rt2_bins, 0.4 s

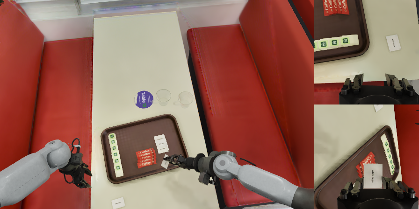R 438 -28 130, 26 70 -66, 12 65 75, 42. L 336 321 118, -8 -26 -96, -99 -11 11, 53. Camera 61 -6 1308, 50 3 -87, 4 -100 -1

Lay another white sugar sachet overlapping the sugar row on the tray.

0 139 129 117 113 155 101 255 122 160 115 167 114 128 102
